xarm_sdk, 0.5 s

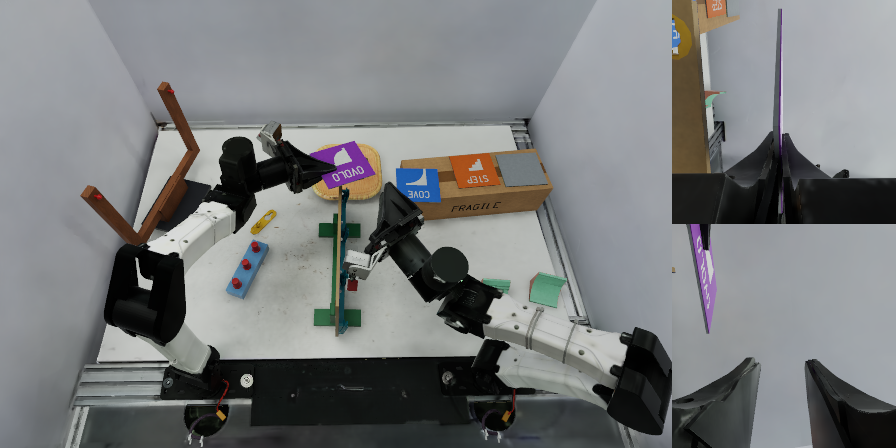R 263 -77 339, 81 57 16, -12 -10 99, 30. L 378 29 280, 44 -89 -10, 6 -8 100, 3. Camera -161 5 959, 51 1 -86, -1 -100 -2
right.set_servo_cartesian([263.3, -76.9, 338.8, 80.9, -0.6, 125.2])
right.set_gripper_position(288)
left.set_servo_cartesian([378.4, 29.5, 279.9, 95.5, 0.9, 26.3])
left.set_gripper_position(25)

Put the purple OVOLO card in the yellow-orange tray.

right.set_servo_cartesian([307.3, -119.6, 356.5, 97.3, -29.5, 101.1])
right.set_gripper_position(432)
left.set_servo_cartesian([494.3, 48.2, 319.5, 113.0, 2.1, 65.8])
left.set_gripper_position(0)
